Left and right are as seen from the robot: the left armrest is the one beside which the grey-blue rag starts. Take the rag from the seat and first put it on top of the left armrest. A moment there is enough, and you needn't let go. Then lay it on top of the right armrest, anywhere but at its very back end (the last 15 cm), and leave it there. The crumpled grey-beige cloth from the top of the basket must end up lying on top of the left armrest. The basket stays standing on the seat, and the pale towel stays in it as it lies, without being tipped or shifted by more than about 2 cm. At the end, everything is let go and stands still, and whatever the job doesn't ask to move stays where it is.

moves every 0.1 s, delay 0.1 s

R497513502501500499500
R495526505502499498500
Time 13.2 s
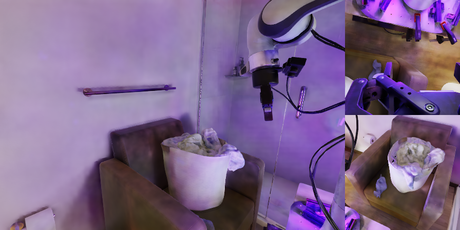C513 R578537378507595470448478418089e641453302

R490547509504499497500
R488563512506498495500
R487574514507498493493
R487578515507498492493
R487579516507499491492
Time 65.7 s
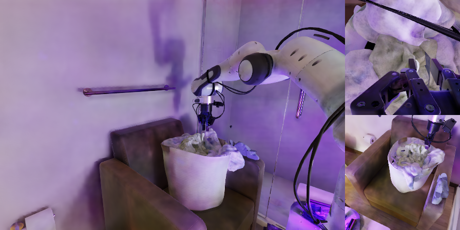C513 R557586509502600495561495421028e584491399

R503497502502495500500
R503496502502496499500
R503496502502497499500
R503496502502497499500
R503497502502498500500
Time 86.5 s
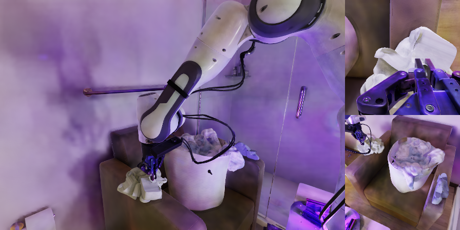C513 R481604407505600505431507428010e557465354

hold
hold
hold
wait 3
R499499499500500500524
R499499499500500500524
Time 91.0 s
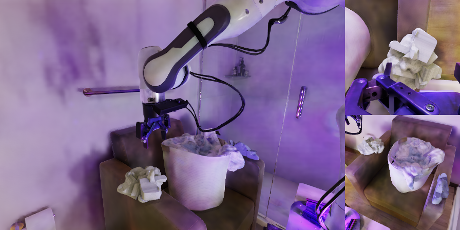C513 R485566403505600505431507428089e576450345

hold
hold
hold
hold
hold
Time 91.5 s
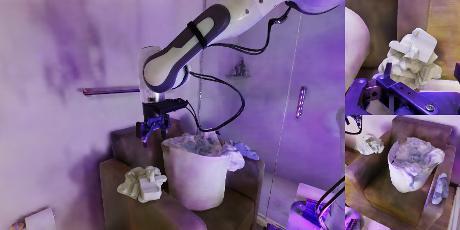C513 R485566403505600505431507428089e576450345

hold
hold
hold
hold
hold
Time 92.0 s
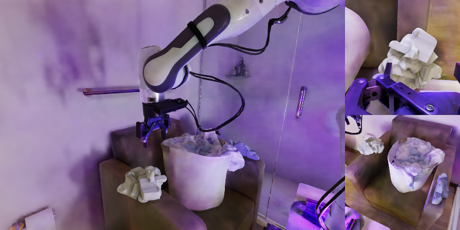C513 R485566403505600505431508428089e576450345

done
